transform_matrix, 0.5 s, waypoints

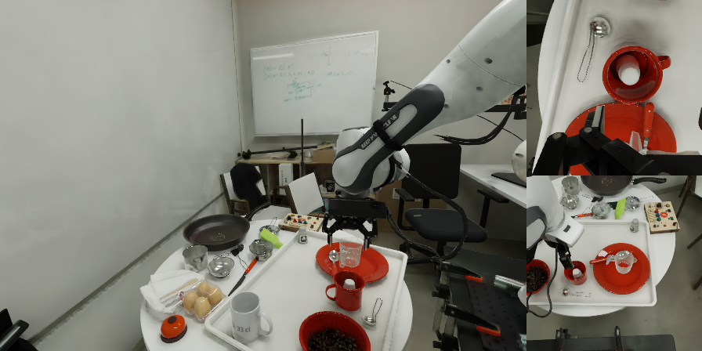R 453 48 192, 2 -2 -100, 97 26 1, 90. Camera 315 732 595, 50 -83 -26, -86 -51 -5
matrix: -0.258 0.966 0.017 0.453 0.966 0.258 -0.016 0.048 -0.020 0.013 -1.000 0.192; gripper: 0.090

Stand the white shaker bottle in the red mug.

matrix: -0.245 0.969 -0.015 0.445 0.969 0.245 -0.001 0.050 0.003 -0.014 -1.000 0.195
